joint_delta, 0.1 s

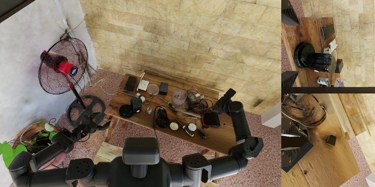R joints -54 -77 48 -73 -140 44 -64, 484 -599 131, 25 -22 -94, -72 -69 -3, 26. L joints -80 98 -115 -124 64 -8 -6, 423 247 140, 70 -58 -42, -64 -77 0, 99. Camera -98 0 1244, 55 -1 -83, 0 -100 1

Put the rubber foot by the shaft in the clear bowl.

R520475504498480473500501 L500500500500500500500499
